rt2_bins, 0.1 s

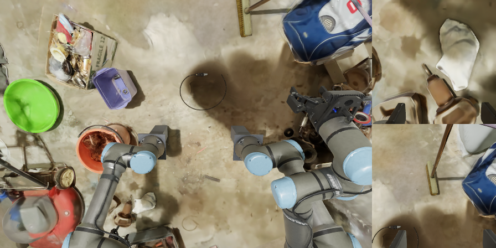R 375 -336 772, 50 2 -87, 1 -100 -1, 87. L -627 523 322, 6 -1 -100, -79 -62 -5, 88. Camera 433 16 1442, -26 5 -97, -1 -100 -5

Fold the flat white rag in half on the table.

0 128 128 128 128 128 128 1 118 111 106 128 130 123 0
